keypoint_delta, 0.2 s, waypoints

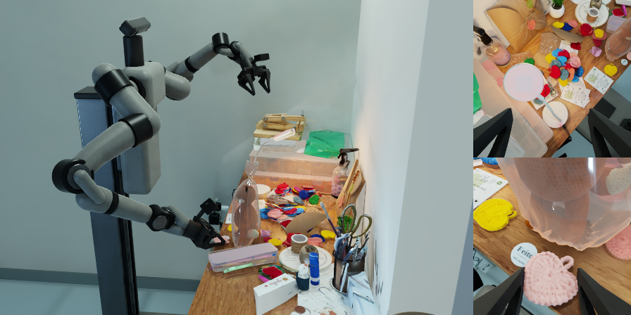R -57 770 1350, 77 51 37, 43 0 -90, 46. L 90 380 1763, 39 73 -56, -82 0 -57, 67. Camera 794, 0 34 94, 100 0 0

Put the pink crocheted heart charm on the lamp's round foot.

R505495514485503510492503525 L500500500496500497504500503
